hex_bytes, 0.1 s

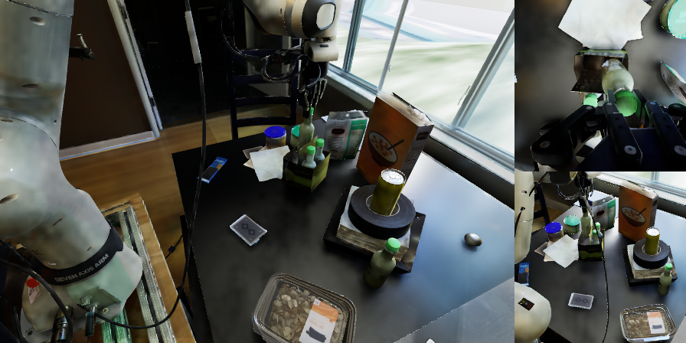R 152 374 716, -2 100 -2, 65 3 76, 26. Camera 627, -1 65 76, 100 2 0

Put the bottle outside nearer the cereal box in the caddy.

7FD804866800800800FEC
